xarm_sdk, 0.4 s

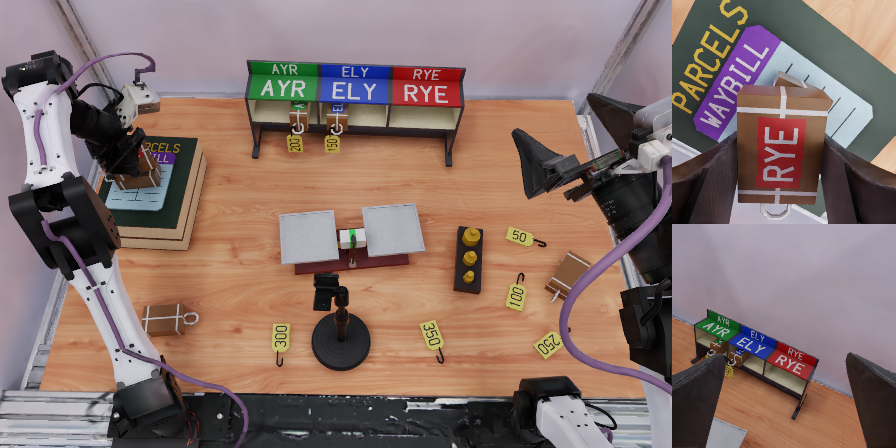R 238 -226 515, 87 43 25, 39 -90 18, 91. L 441 419 161, 26 -45 -85, -85 -53 2, 53. Camera -164 16 965, 50 1 -86, 2 -100 0
right.set_servo_cartesian([237.7, -226.2, 514.9, 36.9, -72.1, 168.0])
right.set_gripper_position(850)
left.set_servo_cartesian([441.2, 419.3, 160.8, 178.6, -31.3, -57.6])
left.set_gripper_position(498)

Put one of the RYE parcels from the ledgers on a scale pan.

right.set_servo_cartesian([237.5, -226.2, 515.0, 36.9, -72.1, 168.0])
left.set_servo_cartesian([439.6, 419.1, 198.5, 188.3, -32.4, -62.6])
left.set_gripper_position(360)
